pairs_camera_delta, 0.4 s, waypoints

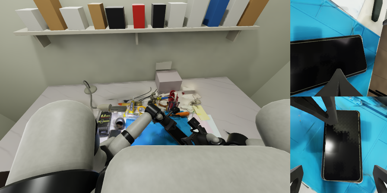R 246 226 592, -40 19 90, 79 -43 44, 87. L 184 200 649, 67 57 46, 39 26 -88, 0. Base. Camera 683, 0 -69 -72

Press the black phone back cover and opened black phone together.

R: position x=+1 y=-5 z=+1 rotation rx=+0.6 ry=+0.2 rz=+0.2 grip=+2 | L: position x=-6 y=-7 z=-5 rotation rx=+0.1 ry=+0.0 rz=+0.0 | base forward=+0 left=+0 turn_left=+0.0
